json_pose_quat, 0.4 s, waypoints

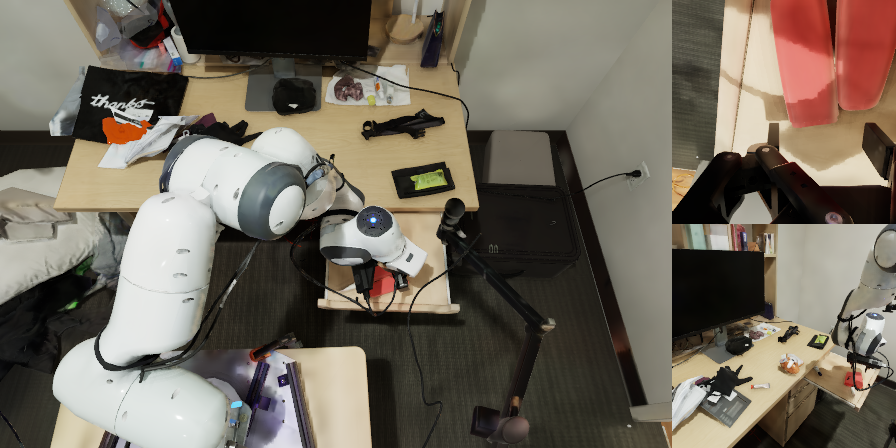R 331 -462 -15, 2 -29 -96, 99 15 -3, 64. Camera -67 -272 1080, 45 -2 -89, -4 -100 0
{"arm": {"position": [0.331, -0.462, -0.015], "rotation": [0.101, 0.643, 0.752, -0.105], "gripper": 0.064}}

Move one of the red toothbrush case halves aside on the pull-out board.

{"arm": {"position": [0.330, -0.479, -0.051], "rotation": [0.108, 0.648, 0.748, -0.094], "gripper": 0.054}}
